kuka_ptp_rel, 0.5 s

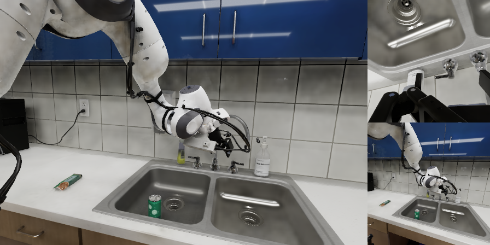R joints -14 26 -10 -118 15 183 -14, 665 -325 184, 55 -31 -78, 44 90 -4, 76. Camera -101 -347 432, 96 24 -15, 25 -97 3

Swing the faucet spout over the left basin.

PTP_REL {A1 -11.70, A2 7.25, A3 9.43, A4 10.22, A5 -2.16, A6 5.86, A7 -2.12}
GRIP(70.9)
